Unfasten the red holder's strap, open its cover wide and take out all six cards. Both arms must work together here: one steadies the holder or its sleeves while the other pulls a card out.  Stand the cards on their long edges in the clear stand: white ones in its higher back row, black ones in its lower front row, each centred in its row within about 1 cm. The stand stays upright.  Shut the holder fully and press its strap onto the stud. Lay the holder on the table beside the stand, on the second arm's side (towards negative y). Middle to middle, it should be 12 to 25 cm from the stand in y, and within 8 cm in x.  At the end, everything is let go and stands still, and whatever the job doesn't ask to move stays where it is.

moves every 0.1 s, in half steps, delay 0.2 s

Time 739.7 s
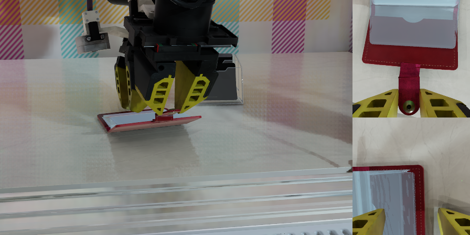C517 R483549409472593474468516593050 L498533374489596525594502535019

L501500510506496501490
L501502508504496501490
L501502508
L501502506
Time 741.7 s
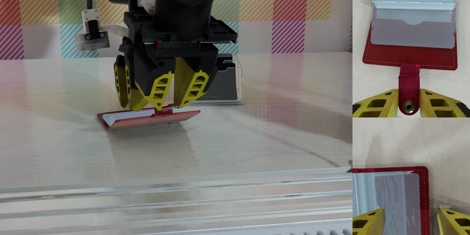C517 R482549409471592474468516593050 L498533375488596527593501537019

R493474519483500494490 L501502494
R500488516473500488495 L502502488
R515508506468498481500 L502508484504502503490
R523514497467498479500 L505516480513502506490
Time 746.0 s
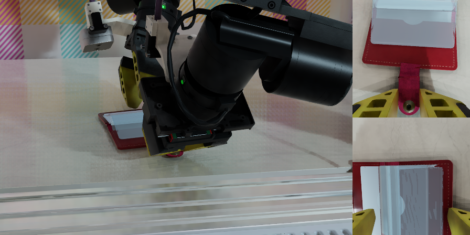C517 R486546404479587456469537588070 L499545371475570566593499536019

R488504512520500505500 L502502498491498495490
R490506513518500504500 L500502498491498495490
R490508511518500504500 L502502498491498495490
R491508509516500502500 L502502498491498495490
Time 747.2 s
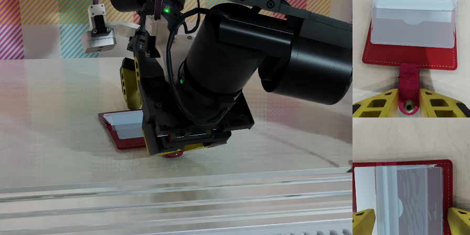C517 R486547404476589461469531590070 L499545371475571566593499536019

R494506501512498500500 L500502498491498495490
R494506501510498499500 L500502498491498495490
R494504501506500501500 L502502498491498495490
R496504501 L502502498491498495490
R496502501 L502502498491498495490
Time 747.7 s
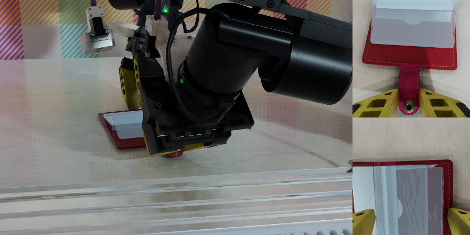C517 R486547404477591464469528591070 L499545371475571566593499536019

R496502501 L502502498491498495490
R496502501 L502502498491498495490
R496502501 L500502498491498495490
R496498501 L502502498491498495490
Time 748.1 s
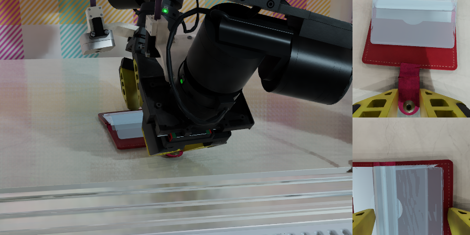C517 R486547404477591465469527591070 L499545371475571566593500536019

R495492503 L502502498491498495490
R493492507 L502502498491498495490
R492490511 L502502498491498495490
R492492513 L502502498491498495490
R490492517 L502502498491498495490
R492496517 L502502498491498495490
R494502515 L502502498491498495490
R499510510 L502502498491498495490
R501512510 L502502498491498495490
R501514508 L502502498491498495490
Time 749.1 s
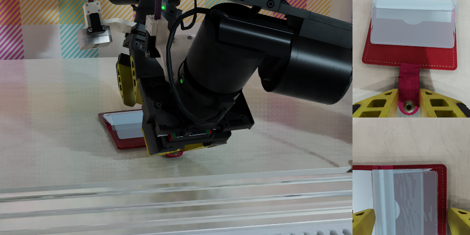C517 R484546405475591466468526591070 L499545371475571566593500536019

R501514508 L500502498491498495490
R501514508 L502502498491498495490
R501514506 L502502498491498495490
R503514506 L502502498491498495490
R501512506 L502502498491498495490
R501504508 L502502498491498495490
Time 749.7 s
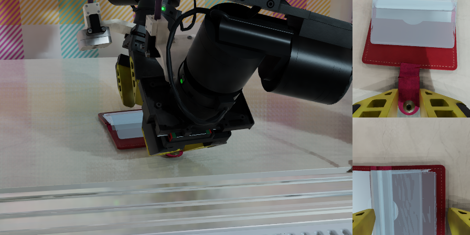C517 R484547405476591466469526591070 L499545371475571566593500536019

R501502506 L502502498491498495490
R502502502 L502502498493498495490
L502502498494498497490
R504502499 L502502498494498497490
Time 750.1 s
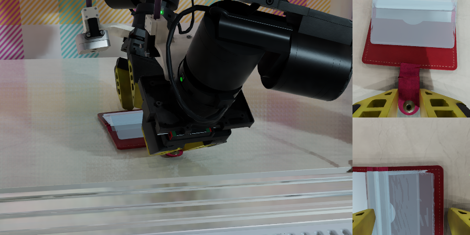C517 R484548406476591466469526591070 L499545371475572565593499536019

R504502499 L502502498494498497490
R504502499 L502502498494498497490
R504502499 L502502498494498497490
R504502499 L502502498494498497490
R504502499 L502502498494498497490
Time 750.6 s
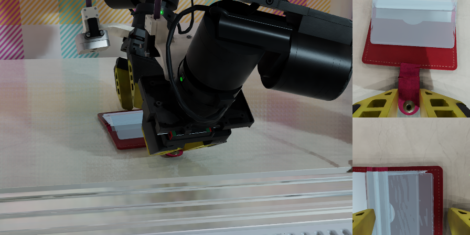C517 R484548406476591466468526591070 L499545371475572565593499536019

R504502499 L502502498494498497490
R504502499 L502502498494498497490
R504502499 L502502498494498497490
R504502499 L502502498494498497490
R502502498 L502502498494498497490
R502502498 L502502498494498497490
R502502498 L502502498494498497490
R502502498 L502502498494498497490
R502502498 L502502498494498497490
R502502498 L502502498494498497490
R502502498 L502502498494498497490
R502502498 L500500500494498497490
L500500502494498497490
L499500504494500497490
L499500506494500497490
L497500510494500497490
L496500512
L496502512
L496502514
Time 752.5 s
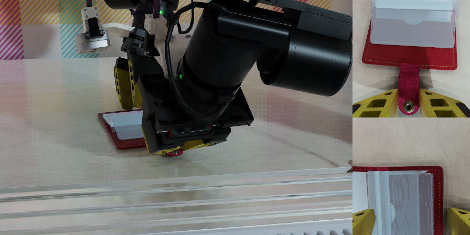C517 R484548406475591465468526591070 L499545372476573563593500536019

L496502514
L496504514
L498502514
L498502514
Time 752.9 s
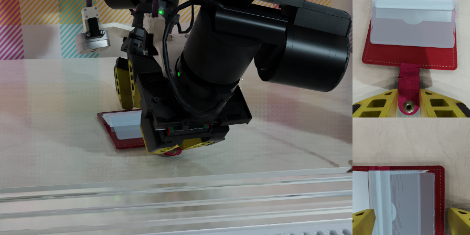C517 R484548406475591465468526591070 L499545372476574563593500536019

L498504514
L498504514
L498502514
L498504514
L498502514
L498504514
L498502514499498496490
L498502514495498495490
L498500514491498495490
L500500512491498493490
L500498512491498493490
L500498512491498493490
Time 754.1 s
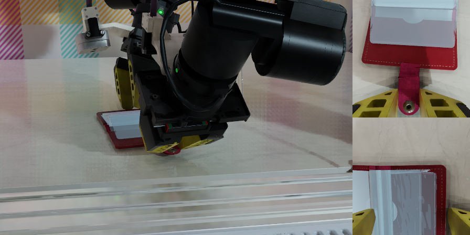C517 R484548406475591465468526591070 L499544372477577560593501536019

L500498512493498495490
L500500512497498495490
L500500512
L500500512
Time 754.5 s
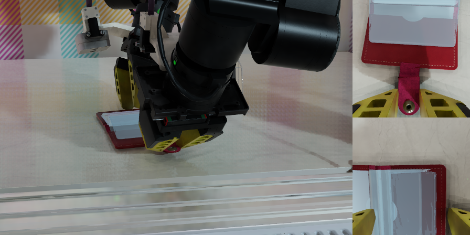C517 R484548406475591465468526591070 L499544372478579557593501536019

L500500512
L500500512
L500500512
L500500512
L500500512
L500500512
R503500496 L500500512
R505500497 L500500512
R505500495 L500500512
R505500493 L500500512
R505500491 L500500512
R506500489 L500500512
R508500487 L500500512
R508500485 L500500512
R508500485 L500500512
R508500487 L500500512
R508500487 L500500512
R508500485 L500500512
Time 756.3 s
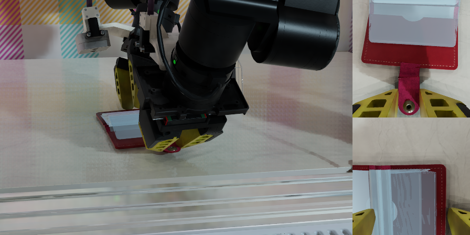C517 R484548406475591465468526591070 L499544372478580556593501536019

R508500485 L500500512
R508500487 L500500512
R508500487 L500500512
R508500485 L500500512
R508500485 L500500512
R508500487 L500500512
R508500487 L500498512
R508500485 L500496512
R508500485 L500496512
R508500487 L500494512
R508500485 L500494514
R508500485 L500492514
R508500485 L500494514
R508500485 L500494514
R508500485 L498494514
R508500485 L498494514
